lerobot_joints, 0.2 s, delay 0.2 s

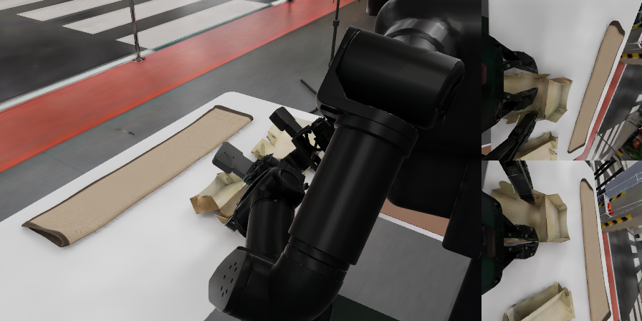R joints -9 -46 58 -124 -73 10 -61, 352 -94 31, 65 12 -75, 1 -99 -15, 2. L joints -13 43 -59 -124 84 11 63, 344 35 41, 56 -23 -79, 1 -96 29, 41. Camera -95 757 737, 43 -73 -54, -86 -51 0
{"right_j1.pos": -9.1, "right_j2.pos": -46.3, "right_j3.pos": 58.5, "right_j4.pos": -124.0, "right_j5.pos": -73.4, "right_j6.pos": 10.3, "right_j7.pos": -61.4, "right_grip.pos": 2, "left_j1.pos": -13.4, "left_j2.pos": 42.5, "left_j3.pos": -59.4, "left_j4.pos": -124.2, "left_j5.pos": 83.9, "left_j6.pos": 11.4, "left_j7.pos": 63.2, "left_grip.pos": 43}

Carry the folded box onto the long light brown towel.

{"right_j1.pos": -9.1, "right_j2.pos": -46.3, "right_j3.pos": 58.5, "right_j4.pos": -124.0, "right_j5.pos": -73.4, "right_j6.pos": 10.3, "right_j7.pos": -61.4, "right_grip.pos": 0, "left_j1.pos": -11.4, "left_j2.pos": 38.7, "left_j3.pos": -61.0, "left_j4.pos": -121.8, "left_j5.pos": 73.1, "left_j6.pos": 10.6, "left_j7.pos": 64.7, "left_grip.pos": 35}
